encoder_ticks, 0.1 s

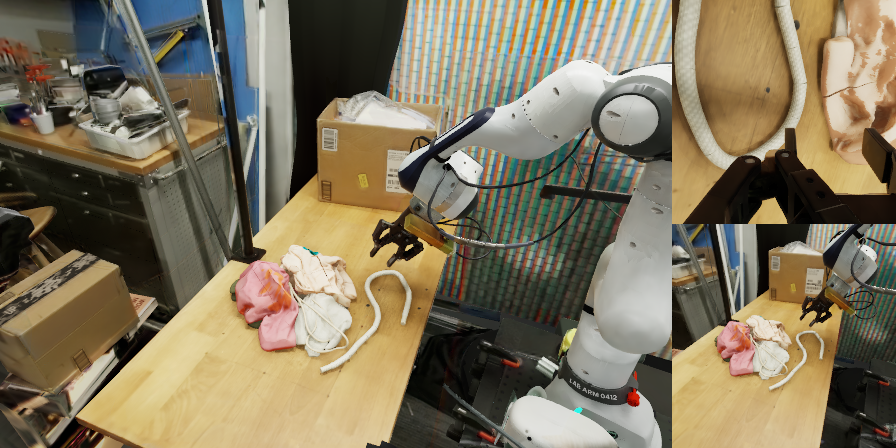R joints 4 -1 -16 -145 67 154 -13, 523 -70 92, 49 31 -82, 70 42 58, 48. Camera 125 773 784, 46 -71 -54, -84 -54 0
2097,2033,1870,404,2812,3806,1897,48

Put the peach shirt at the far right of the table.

2108,2084,1882,450,2826,3814,1912,47
